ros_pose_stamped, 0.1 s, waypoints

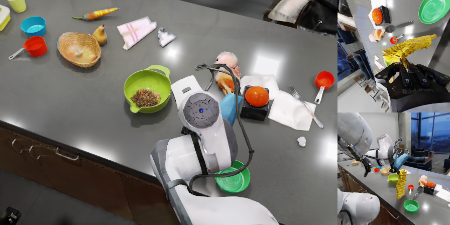R 432 113 276, 53 17 -83, -85 8 -52, 14. Camera -113 -4 1091, 53 19 -83, 33 -94 0
pose: {position: {x: 0.4319, y: 0.1132, z: 0.2759}, orientation: {x: -0.666, y: 0.688, z: -0.129, w: 0.258}}
gripper: {position: 0.0144}

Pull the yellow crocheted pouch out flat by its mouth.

pose: {position: {x: 0.4284, y: 0.1126, z: 0.2798}, orientation: {x: -0.670, y: 0.684, z: -0.124, w: 0.260}}
gripper: {position: 0.0003}
